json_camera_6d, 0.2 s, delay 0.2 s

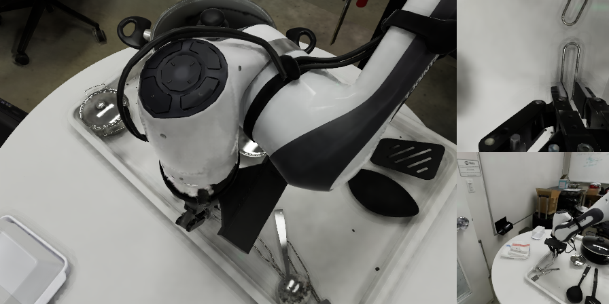R -32 96 532, 1 45 89, -53 76 -38, 16. Camera 536, -1 -46 -89
{"arm": {"position": [-0.032, 0.096, 0.532], "rotation": [0.845, 0.472, -0.251, -0.535, 0.756, -0.377], "gripper": 0.016}}

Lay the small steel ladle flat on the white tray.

{"arm": {"position": [-0.013, 0.061, 0.505], "rotation": [0.845, 0.472, -0.251, -0.535, 0.756, -0.377], "gripper": 0.076}}
